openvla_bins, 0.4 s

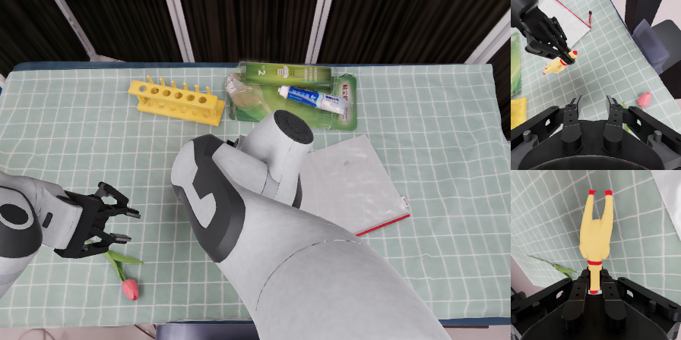R -99 96 749, -47 49 73, 87 40 29, 13. L -249 108 680, 47 28 84, -35 93 -11, 40. Camera 845, 0 -36 -93

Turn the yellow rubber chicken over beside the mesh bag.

117 140 152 154 163 87 1 99 148 128 121 72 144 92
